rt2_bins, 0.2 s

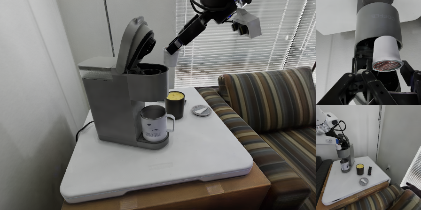R 639 144 340, 57 45 -68, -62 79 1, 49. Camera 325 479 434, 65 -57 -51, -67 -74 -4

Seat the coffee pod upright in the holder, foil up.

0 138 135 125 128 127 128 229
